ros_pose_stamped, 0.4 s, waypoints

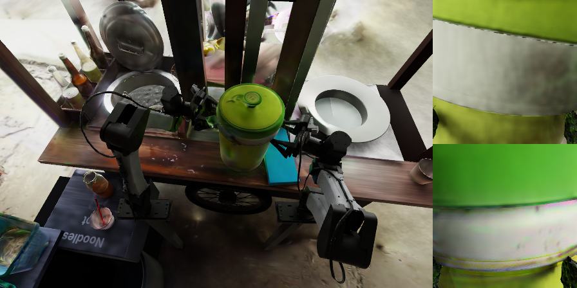R 209 -188 234, 43 90 3, 90 -43 -7, 91. L 290 21 225, -28 -96 2, -95 28 15, 94. Camera -251 -3 855, 55 4 -83, 3 -100 -3
right_pose: {position: {x: 0.2086, y: -0.1876, z: 0.2335}, orientation: {x: -0.601, y: -0.350, z: -0.594, w: 0.405}}
right_gripper: {position: 0.0906}
left_pose: {position: {x: 0.2896, y: 0.0211, z: 0.2251}, orientation: {x: 0.459, y: -0.526, z: 0.387, w: 0.602}}
left_gripper: {position: 0.0940}

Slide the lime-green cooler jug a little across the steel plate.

right_pose: {position: {x: 0.2015, y: -0.1737, z: 0.2402}, orientation: {x: -0.579, y: -0.381, z: -0.596, w: 0.406}}
right_gripper: {position: 0.0902}
left_pose: {position: {x: 0.2729, y: -0.0042, z: 0.2298}, orientation: {x: 0.429, y: -0.548, z: 0.379, w: 0.611}}
